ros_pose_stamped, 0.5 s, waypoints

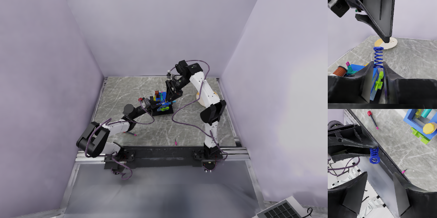R 290 -34 277, -13 68 -72, 40 -63 -67, 54. L 277 29 246, 40 -89 20, -89 -43 -16, 20. Camera -196 22 937, 53 -3 -85, -2 -100 2
right_pose: {position: {x: 0.2904, y: -0.0342, z: 0.2770}, orientation: {x: -0.903, y: -0.213, z: -0.017, w: 0.373}}
right_gripper: {position: 0.0541}
left_pose: {position: {x: 0.2773, y: 0.0291, z: 0.2458}, orientation: {x: 0.502, y: -0.386, z: 0.682, w: 0.366}}
left_gripper: {position: 0.0199}

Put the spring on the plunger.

right_pose: {position: {x: 0.2897, y: -0.0277, z: 0.2869}, orientation: {x: -0.886, y: -0.213, z: -0.028, w: 0.410}}
right_gripper: {position: 0.0543}
left_pose: {position: {x: 0.2616, y: 0.0178, z: 0.2473}, orientation: {x: 0.460, y: -0.423, z: 0.683, w: 0.377}}
left_gripper: {position: 0.0000}
